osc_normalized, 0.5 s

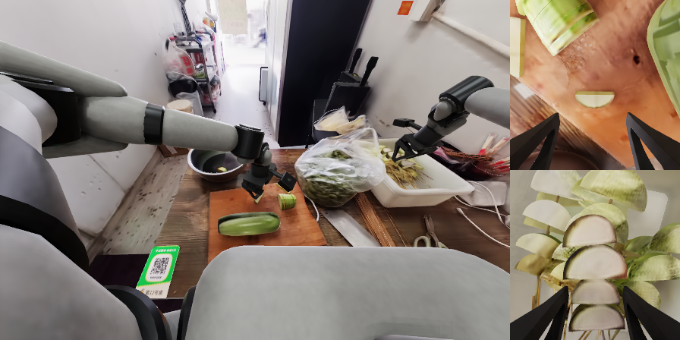R 506 -478 123, 16 4 -99, 23 -97 0, 52. L 389 49 77, 1 -1 -100, -88 48 -1, 68. Base. Camera 63 61 500, 70 1 -71, 1 -100 0

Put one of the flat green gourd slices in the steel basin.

[0.001, 0.016, 0.050, 0.017, 0.003, 0.002, -0.49, -0.040, -0.025, -0.261, 0.012, 0.018, -0.009, -0.51, 0.000, 0.000, 0.000]
